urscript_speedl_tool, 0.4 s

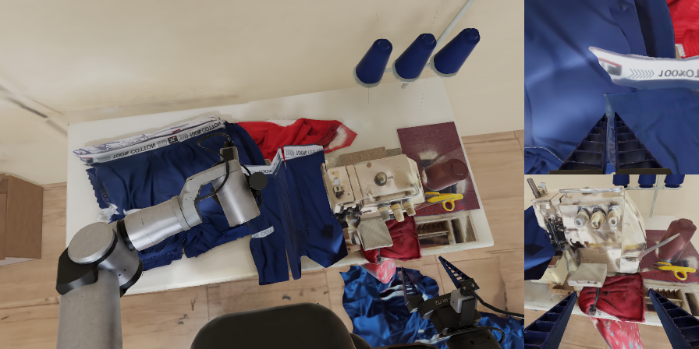R 382 833 5, -25 41 88, 96 0 27, 94. L -68 926 208, -5 96 27, 99 0 15, 10. Camera 978, 0 96 26, 100 0 0

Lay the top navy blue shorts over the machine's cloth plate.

speedl(in_tool([0.000, 0.000, 0.000, 0.00, 0.00, 0.00]), a=5) # right
rq_move(21) # right
speedl(in_tool([-0.001, 0.002, 0.000, -0.01, 0.00, 0.00]), a=5) # left
rq_move(187) # left
